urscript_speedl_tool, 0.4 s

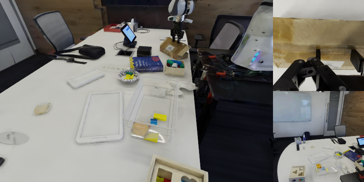R 349 391 1247, 4 100 -2, 49 -3 -87, 57. Camera 510, 0 60 80, 100 0 0

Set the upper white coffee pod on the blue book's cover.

speedl(in_tool([-0.003, 0.000, -0.001, 0.01, 0.00, 0.00]), a=5)
rq_move(89)
